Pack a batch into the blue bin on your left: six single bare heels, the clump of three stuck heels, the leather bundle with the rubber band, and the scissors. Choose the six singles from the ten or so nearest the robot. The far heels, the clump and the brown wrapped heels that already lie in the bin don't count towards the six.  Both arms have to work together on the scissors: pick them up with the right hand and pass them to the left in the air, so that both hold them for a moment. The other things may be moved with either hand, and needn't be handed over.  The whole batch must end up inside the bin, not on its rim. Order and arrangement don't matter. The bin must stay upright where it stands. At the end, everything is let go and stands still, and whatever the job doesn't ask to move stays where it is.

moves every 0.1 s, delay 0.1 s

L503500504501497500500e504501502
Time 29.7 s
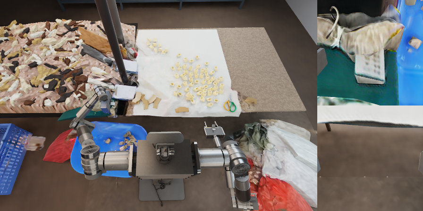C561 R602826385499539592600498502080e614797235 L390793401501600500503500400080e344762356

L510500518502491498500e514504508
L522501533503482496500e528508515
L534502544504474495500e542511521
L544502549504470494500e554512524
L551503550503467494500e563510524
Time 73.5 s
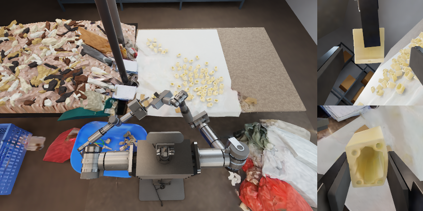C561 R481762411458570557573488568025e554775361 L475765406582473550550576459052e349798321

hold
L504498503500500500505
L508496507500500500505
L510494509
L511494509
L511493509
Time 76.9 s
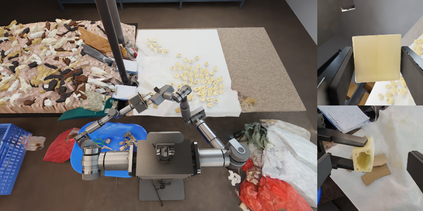C561 R482741408458570558572487568061e544761363 L477757411587478543539585465033e343784337

L484575458515513528500e470484481
L473590452515515532500e467481479
L459604446515518536500e466477477
L442611442513520538500e466473477
L423612440510522540500e467470477
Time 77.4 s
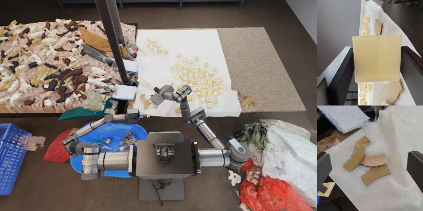C561 R482741408458570558572487568061e544761363 L464801386596523515478597488033e328775327

L403608440507523542500e470467478
L386596443505523542500e472465480
L375579446502523540500e475464482
L372560452500521538500e479465485
L376541460499519535500e483467487
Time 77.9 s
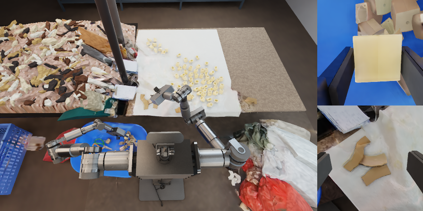C561 R482741408458570558572487568061e544761363 L410850356554583485420556521033e315759317

L387523467498517531500e487471490
L405510475497513525500e490476493
L430502483497509518500e493482495
L459499491499505511500e496489498
L485499496500502504500e499496499
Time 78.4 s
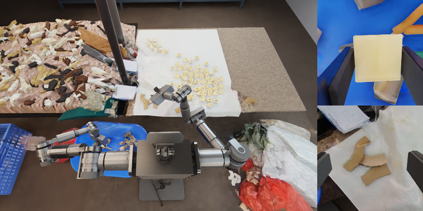C561 R482741408458570558572487568061e544761363 L362859342506596473411518542033e309747313

L497500498
hold
hold
hold
R507504509497503502500e504501502
R527517535489512506500e516505506
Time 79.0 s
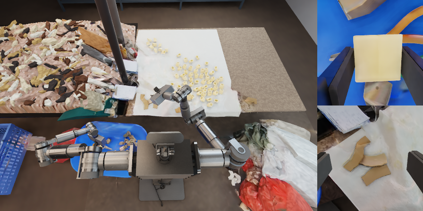C561 R482742409458570557573488568061e546761364 L360859341504596473411516543033e309746312

R555537565479523510500e531510512
R582558583471531514500e544514515
R605576585468537517500e555518514
R619588574467540518500e561519511
R621591555468539518500e561517507
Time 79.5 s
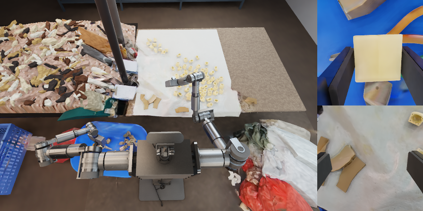C561 R518768444465584542593529520061e563767369 L360859341504596473411516543033e309746312

R610583534472535516500e556514503
R587566517479527512500e546511500
R554541507488517507500e529507499
R522517502495507503500e512504499
R505504500
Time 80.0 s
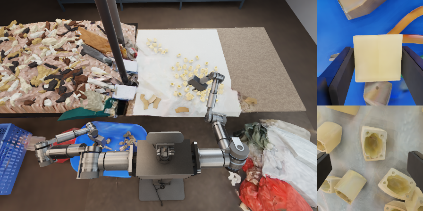C561 R561801459463589526581544461061e586773371 L360859341504596473411516543033e309746312

hold
hold
hold
R498504502500499500484 L500506500
R497508505500499500484 L500512500
R498506503500499500493 L500509500
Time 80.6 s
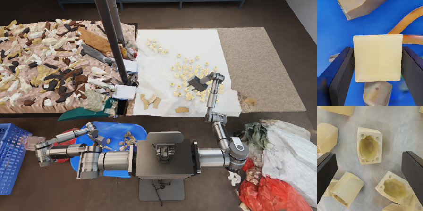C561 R561802459463589525580545461049e586773371 L360860341504596473411516543033e309746312

R497507502 L501507500
R496511503 L500508500
R495513503 L500509499
R494513503 L500509499e503512496
R495510502 L501506500e502511496
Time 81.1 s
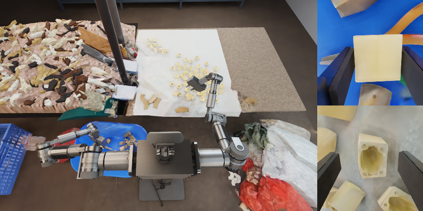C561 R559806462462589526580545461046e586773371 L359865341504596473411516543033e310750312

R496508501 L502506499
R497507502 L501507499
R498505501500500500471 L500505500500500500520
R499502500500500500471 L500502500500500500520
R500500500500500500488 L500500500500500500508
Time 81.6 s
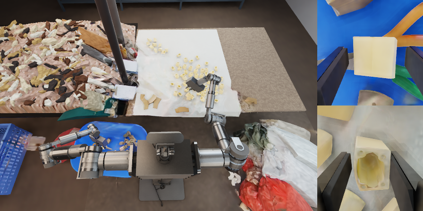C561 R557810463462589526580545461026e585774370 L360867341504596473411516543049e310753311

R500500499500500500493
R500500500500500500493
R500501500500500500493
R500488500500500500504 L500488502
R500476500500500500490 L500477505
R500458501 L499468505
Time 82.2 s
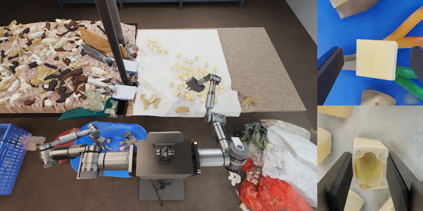C561 R557808462462589525580545461024e585773371 L360865340504596472411516543053e310752311

R500445501500500500504 L499464503
R500463503 L498477502
R500487503502500500490 L498493502
R500500500500500500504
hold
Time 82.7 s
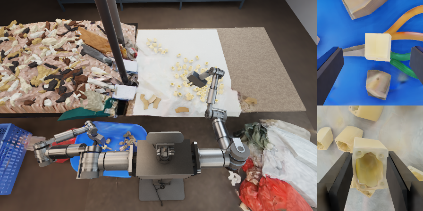C561 R557792462462589526581545462024e585765375 L360854342504596473411516543053e308744311

R500500500500500500490
hold
R500500500500500500504
hold
hold
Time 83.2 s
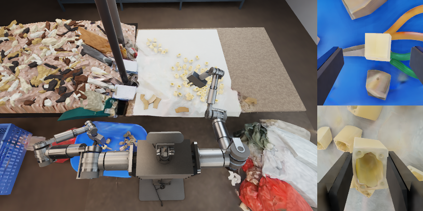C561 R557792462462589525581545462024e584765375 L360854342504596473411516543053e308744311

R488499496501496502500e496502499
R457496485502486507500e486505496
R420489469504474514500e474508492
R393480451506465521500e464511488
R383469436508461527500e458512484
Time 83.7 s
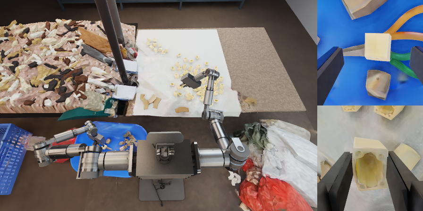C561 R534788453444581516580559487024e577767372 L360854342504596473411516543053e308744311

R388459425510460530500e455512480
R404453422512463531500e456510479
R426452428512469529500e461508479
R449459442509477524500e470505483
R472474464505486515500e481503489
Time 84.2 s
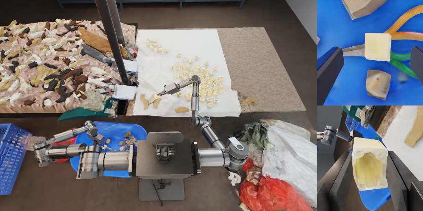C561 R487765416411541479530586542024e558772363 L360854342504596473411516543053e308744311

R489491486502495506500e492501495
R498498497
hold
hold
hold
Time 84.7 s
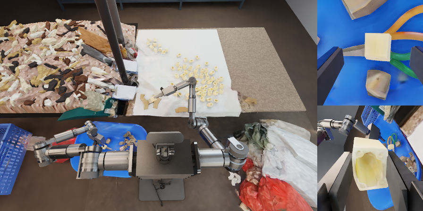C561 R482761409410533473518587546024e554773360 L360854342504596473411516543053e308745311

hold
L507500501500498498500e501503501
L528501504500494493500e502508502
L556500509501487486500e505515504
L583495516500481479500e507521506
L602485522498476474500e510526508
L617470531496472470500e514530510
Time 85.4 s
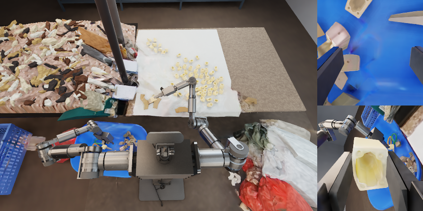C561 R482761409410533473518587546024e554773360 L387852347533592477410538521053e310751313

L623452537493470466500e517533512
L621434543489468463500e520534514
L612419548484468462500e523534515
L598407552480469461500e526534518
L581402554477472461500e527531519
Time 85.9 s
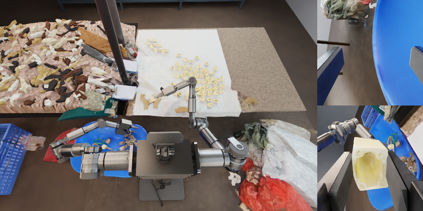C561 R482761409410533473518587546024e554773360 L447821369588547501456582462053e320767320

L562404553474476463500e529528520
L545410551473480466500e529525519
L532421545475484469500e527521518
L522435539477487473500e525517516
L514451531480490478500e521513513
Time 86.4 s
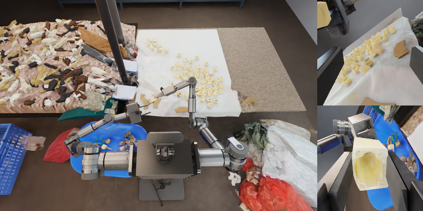C561 R482761409410533473518587546024e554773360 L472776397595495531529557423053e332779329

L508465521486494484500e516510510
L505481512492497491500e510505506
L502493504497499497500e504502503
L501498501
hold
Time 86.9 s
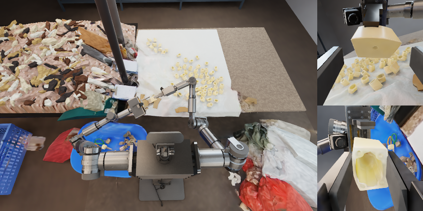C561 R482761409410533473518587546024e554773360 L475764405589483542545534417053e339783333

hold
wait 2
L505498502
L510497504
L513495505
Re510504503 L512495505
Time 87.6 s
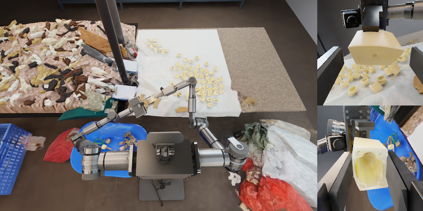C561 R482761409410533473518587546024e554773361 L478763406589483542545534418053e340782336

Re512505504 L510496504
R501504501 L505497502500500500474
L501498501500500499474
L500500500500500500490e502503498
L500500500500500500492
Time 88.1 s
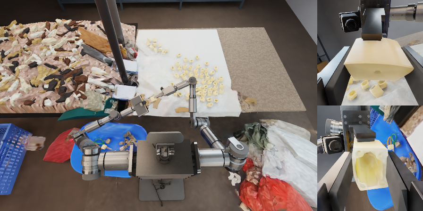C561 R482760409410533473518587546024e556774361 L481761408589482541545534418036e342781340

L500501500500500500492
L500500501500500500492
R500500500500500500517
R500500500500500500517
R500500500500500500506
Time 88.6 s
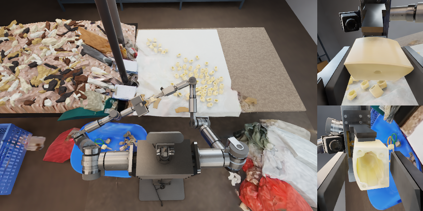C561 R482760409410533473518587546037e557774361 L481761408589482541545534417036e342781340

hold
hold
hold
R503492501500500500521 L493495498
R506483502500500500521 L487491496
R508476503500500500506 L480487495
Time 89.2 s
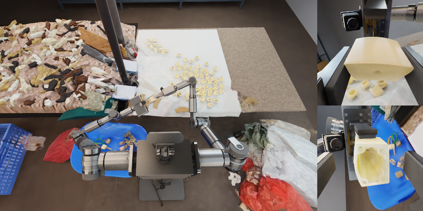C561 R482759409410533472518587546058e557773362 L479760408589483542545534417036e340780339

R510471504e511487514 L477484493
R506481503e510493510 L485491496
R503497502 L495498499
hold
hold
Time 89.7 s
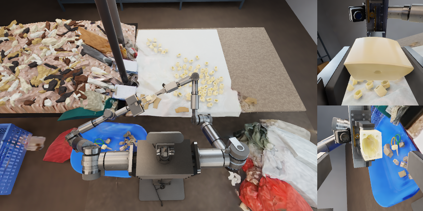C561 R485750410410533472517587546061e560769366 L472755406589482542545535418036e334775336

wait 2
L500503499501501501490e500501499
L499511495504502504490e496499497
L496523489507503509490e491495494
L493536483510505514490e486490492
L489549477513507520490e483487490
L483562474514509524490e481485487
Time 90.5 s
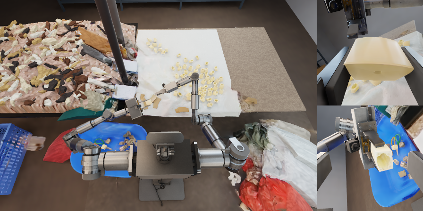C561 R485750410410533472517587546061e560769366 L471766400594493534532551421036e330772334

L475574468516512527490e479482486
L464583466516514530490e478479485
L450591464515515533490e477476484
L436594462514517535490e478473483
L421593461511519536490e479472484
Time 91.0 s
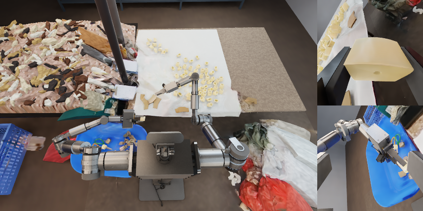C561 R485750410410533472517587546061e560769366 L454807381592538513477576439036e320762326

L407587462509520537490e481470484
L395578464508520537490e482469485
L388565467506520536490e484469486
L385550470503519535490e487471487
L388535474501518532490e489472489
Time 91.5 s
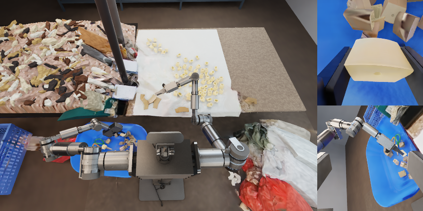C561 R485750410410533472517587546061e560769366 L402848362549587494416545470035e311748319

L396522478500516529490e491474490
L408511483500513525490e493477491
L425503487500511520490e494481493
L444499490499508515490e496485495
L468498494499504509490e498492498
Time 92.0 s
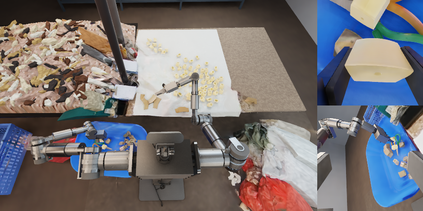C561 R485750410410533472517587546061e560769366 L356856352502599487400502495035e307737315

L488499498500501503490e499497499
L498500499
hold
hold
hold
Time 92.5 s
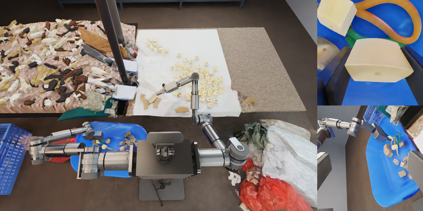C561 R485750410410533472517587546061e561769366 L350856350497599486400496497035e307735314

hold
R506503503502500499500e504501501
R522512512507502497500e516505503
R543524523512504494500e532510506
R565536530517506490500e548515506
R586545533521506485500e561517504
R602552531522505481500e572517501
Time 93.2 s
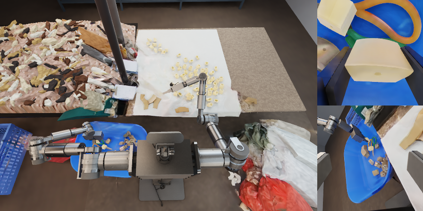C561 R505761420413547485528572563061e575773368 L350856350497599486400496497035e307735314

R614553525522503478500e579516495
R622553515521500474500e583513488
R625550504518498472500e584509481
R623546494514496472500e581506474
R615539485510495473500e575502470
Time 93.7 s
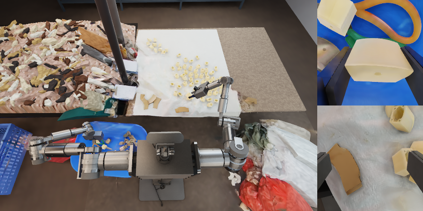C561 R563787429440579509547526584061e613780364 L350856350497599486400496497035e307735314

R603531479507495476500e565499468
R586524477504495480500e553497470
R564517480501496485500e539496476
R539509487500497490500e523496486
R516503495500499496500e509498494
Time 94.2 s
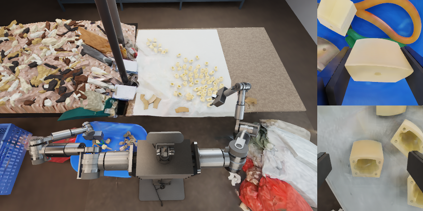C561 R606800420470594514543500590061e640780352 L350856350497599486400496497035e307735314

R503500499
hold
hold
hold
R500505498500502500490 L499506502
R499511496500504500490 L498511504
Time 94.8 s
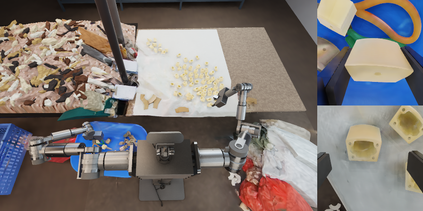C561 R608801419472595514542500591058e643779350 L350856350497599486400496497035e307736314

R498514495500504500500 L498514504
R498510496 L499510503e502519494
R498510499 L500509501e502521491
R497512501 L501512497
R496514501 L501513497
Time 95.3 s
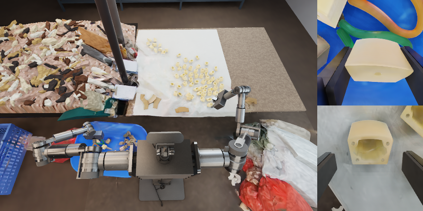C561 R607806418473595515546499589053e643783347 L349862352497599487400496497035e308742312

R497512501 L501509500
R497510501 L501507499e502514495
R497508501 L501507500e502515494
R498505500500501500474 L501506498499500500518
R499502499500500500474 L501502499499500500518
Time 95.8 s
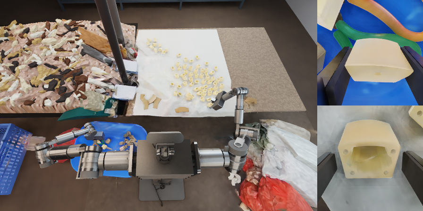C561 R606811419473595515547499588045e642785345 L349866352497599487400496497040e309747310

R500501500500500500490 L501500500500500500508
R500500500500500500495
R500500500500500500495
R500500500500500500495
R500488500500500500505 L501488501
